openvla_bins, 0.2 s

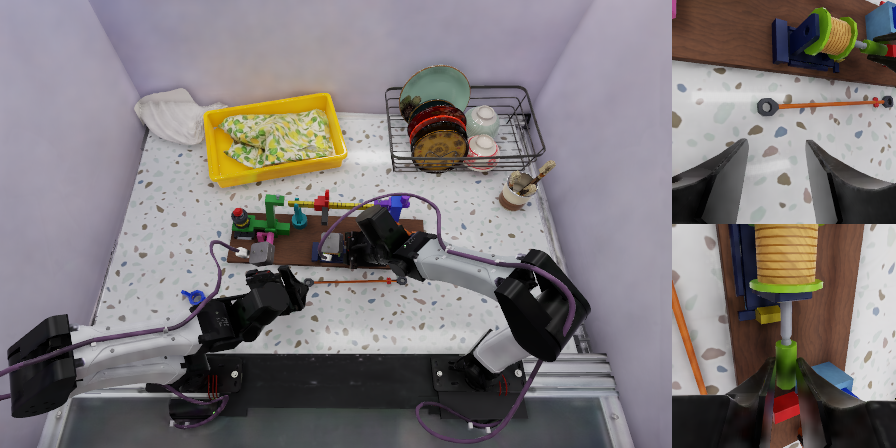R 67 58 1006, -44 1 90, 5 -100 3, 15. L -94 141 936, 32 -42 85, 89 -17 -42, 47. Camera 966, 1 -49 -87

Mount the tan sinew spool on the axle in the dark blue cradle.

125 128 128 128 128 128 0 128 128 128 128 128 128 140
